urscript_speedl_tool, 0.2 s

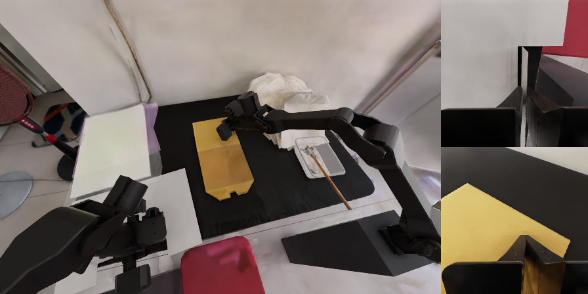R 20 515 481, -63 57 53, 64 0 77, 0. L -193 487 23, 5 100 0, 32 -2 -95, 0. Camera 530, 1 83 56, 100 -1 0

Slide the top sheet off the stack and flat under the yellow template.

speedl(in_tool([0.000, 0.000, 0.000, 0.00, 0.00, 0.00]), a=5) # right
rq_move(255) # right
speedl(in_tool([0.004, 0.017, 0.004, 0.00, 0.00, 0.00]), a=5) # left
rq_move(255) # left
